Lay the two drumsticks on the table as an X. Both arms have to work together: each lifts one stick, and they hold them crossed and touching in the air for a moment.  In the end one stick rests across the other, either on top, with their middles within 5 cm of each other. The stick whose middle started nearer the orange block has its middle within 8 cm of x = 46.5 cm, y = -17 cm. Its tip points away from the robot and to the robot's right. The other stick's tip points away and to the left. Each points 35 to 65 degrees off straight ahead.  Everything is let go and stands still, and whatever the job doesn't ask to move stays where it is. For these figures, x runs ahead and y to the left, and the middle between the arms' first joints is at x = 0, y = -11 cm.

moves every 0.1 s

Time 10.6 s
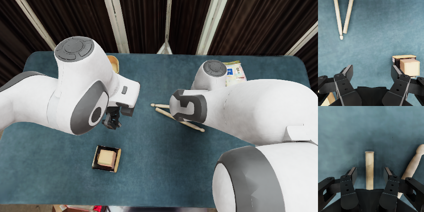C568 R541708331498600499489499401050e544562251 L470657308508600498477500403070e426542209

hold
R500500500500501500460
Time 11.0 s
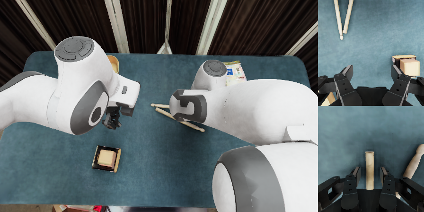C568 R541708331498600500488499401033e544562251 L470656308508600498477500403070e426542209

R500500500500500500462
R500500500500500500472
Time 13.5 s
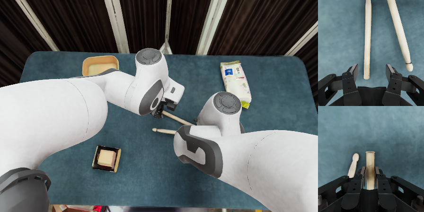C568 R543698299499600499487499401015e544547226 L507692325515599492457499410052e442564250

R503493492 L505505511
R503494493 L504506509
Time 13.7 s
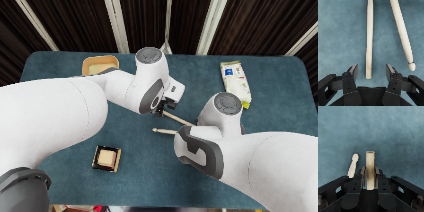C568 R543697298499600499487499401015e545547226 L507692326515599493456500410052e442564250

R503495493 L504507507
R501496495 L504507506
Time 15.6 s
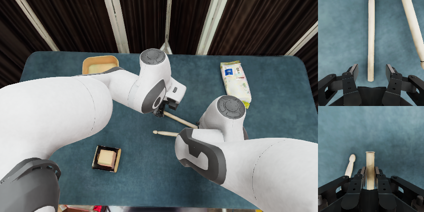C568 R544697296498600500488499401015e545546223 L508696326513599491455498411052e443567253

R500499502 L499527502
L500524505
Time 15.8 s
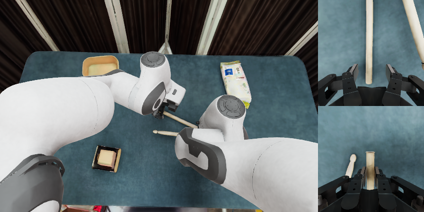C568 R544696297498600500488500401015e545546223 L508700326513599491455497411052e444568255

L500521506503500499500
L500519507503500499500
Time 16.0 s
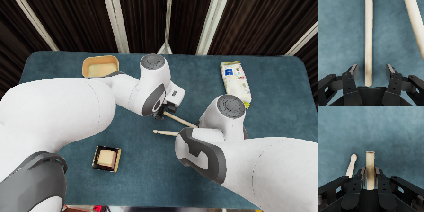C568 R544696297498600500488500401015e545546224 L508702325513599491455497411052e444569255

L500515507503500499500
L500514507503500499500
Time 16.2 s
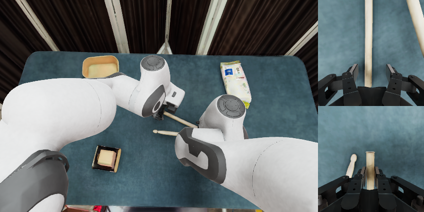C568 R544696297498600500488500401015e545546224 L508703325513599491455497411052e444570256

L500515508503500499500
L500514508503500499500
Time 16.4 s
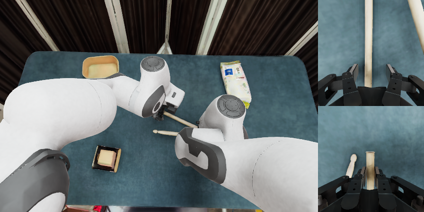C568 R544696297498600500488500401015e545546224 L507704325513599491455498411052e444570256

L500514508
L500512508
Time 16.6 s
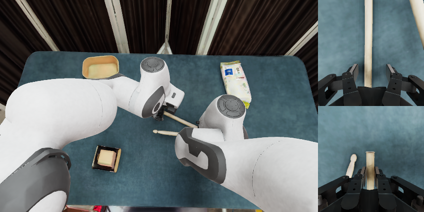C568 R544696297498600500488500401015e545546224 L507705325513599491455498411052e444571257

L501510508
L501508508
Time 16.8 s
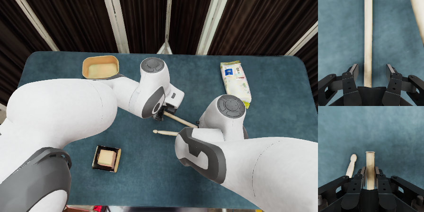C568 R544696297498600500488500401015e545546224 L507705325513599491455498411052e444571257

L501507508
L501507508
L501507508
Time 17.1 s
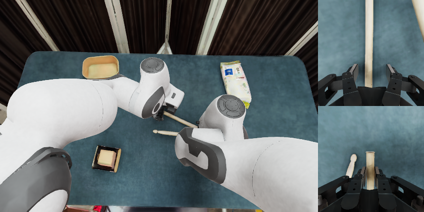C568 R544696297498600500488500401015e545546224 L507705326513599492455499411052e445571257

L501507506
L501506504
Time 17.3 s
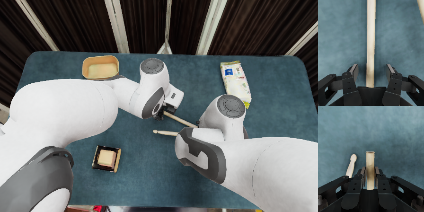C568 R544696297498600500488500401015e545546224 L507706327514599493456500410052e445572257

L501503503
L500501502
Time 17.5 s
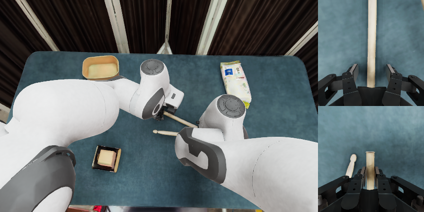C568 R544696297498600500488499401015e545546224 L508707327514599493456500410052e445572258

hold
hold
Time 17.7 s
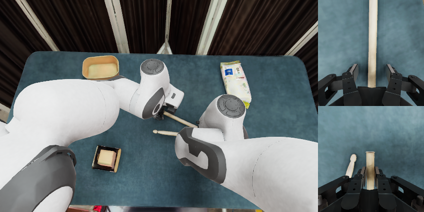C568 R544696297498600500488499401015e545546224 L508707327514599493455500411052e445573258

hold
hold
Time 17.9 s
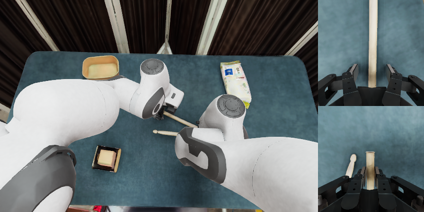C568 R544696297498600500488499401015e545546224 L508707328514599493455500411052e445573258

hold
hold
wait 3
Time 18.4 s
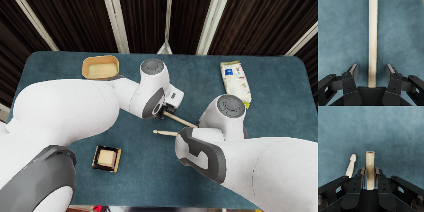C568 R544696297498600500488499401015e545546224 L508707328514599493455500411052e445573258

L500499499500500500460
L500499499500500500460
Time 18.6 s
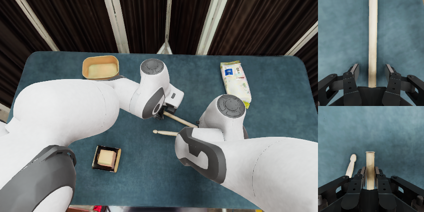C568 R544696297498600500488499401015e545546224 L508707328514599493455500411044e445573258

L500499499500500500460
L499499499500500500461
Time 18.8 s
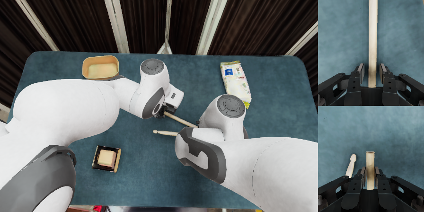C568 R544696297498600500488499401015e545546224 L508707328514599493455500411025e445573258

L499499499500500500470
L499499499500500500480
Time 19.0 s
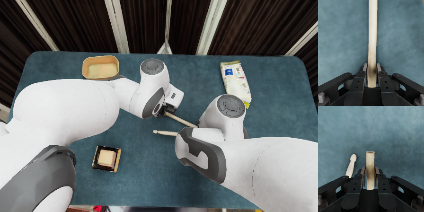C568 R544696297498600500488499401015e545546224 L508707328514599493455500411014e445573258

L499499499499500500486
L499499499499500500486
L499499499499500500486
L500499499
L500499499
L500499499
L500499499
R500497500 L499492498
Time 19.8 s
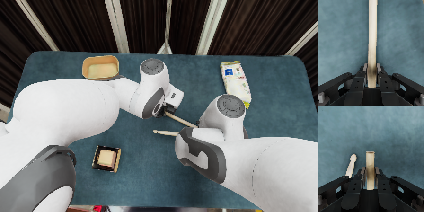C568 R544696297498600500488499401015e545546224 L508707328514599493455500411014e445573258

R499494500 L499486498
R494488501500504500490 L498466496500491499490
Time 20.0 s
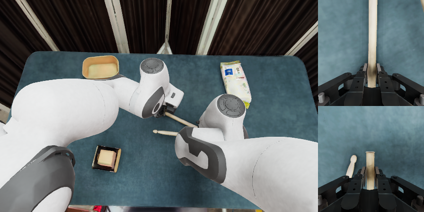C568 R544696297498600499487499401015e545546223 L507706328514599493455500411014e445572257

R489482502501509500490 L497448494499483498490
R480480504501515500490 L490433484499470497490
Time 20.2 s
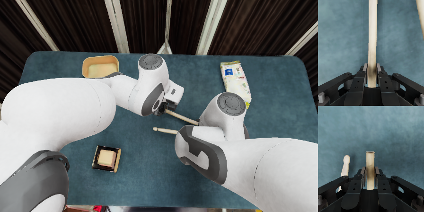C568 R543694298498600499482499402015e545545222 L508699328516599494463500407014e444568254

R472480504501519500490 L483424475499461496490
R466483504500521500490 L473427461499455496490
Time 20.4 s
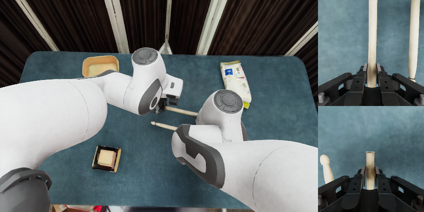C568 R539691299498600500472499404015e544545220 L506689327519598497481500402014e441561248

R465486504500523500490 L464433451499452496490
R465489505500523500490 L454450442501450497490
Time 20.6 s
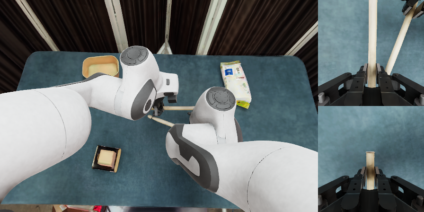C568 R534690300498600500461499408015e543544219 L502679321521598499504499400014e438554238

R466491506500524499490 L447465437502449497490
R468494506500523499490 L449493439503451497490
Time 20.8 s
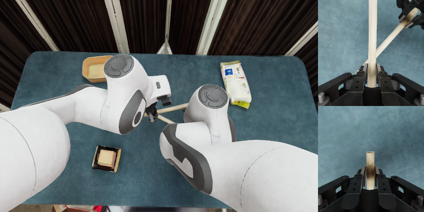C568 R529688300498600500449499414015e542544218 L495674314522597505528498404014e434548228

R470496506500521499490 L454516444504454497490
R477498504500515499490 L469525461504466497490
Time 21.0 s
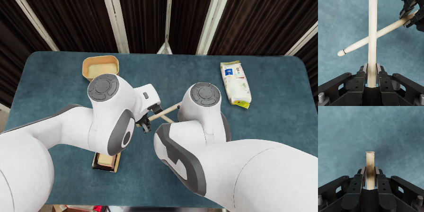C568 R525687301498600501440499420015e541544218 L488676306521597510547499412014e432545221

R483500503500509499490 L482527475503476498490
R490502502500504499490 L494520489503486498490
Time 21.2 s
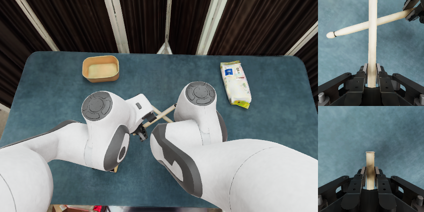C568 R523687302497600501436499423015e541544218 L485681302520597513556499417014e432545219

R495503502 L501514498503491499490
R497504502 L504512502503495499490
